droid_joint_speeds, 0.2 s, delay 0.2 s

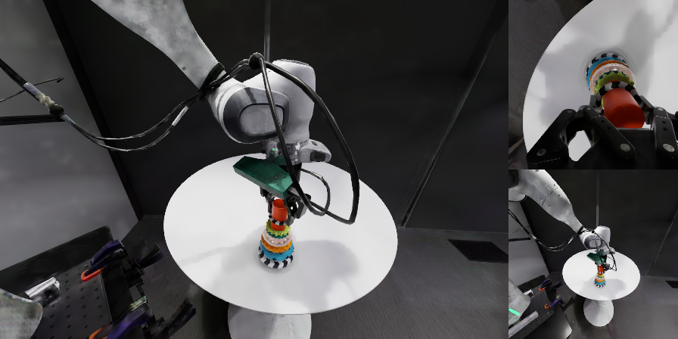R joints -13 22 -8 -119 6 142 -23, 547 -210 151, -1 0 -100, 3 100 0, 61. Camera 252 -419 488, 61 63 -48, 72 -70 -1

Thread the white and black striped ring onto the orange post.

[0.00, 0.05, 0.01, 0.00, 0.01, 0.05, -0.01, 0.77]
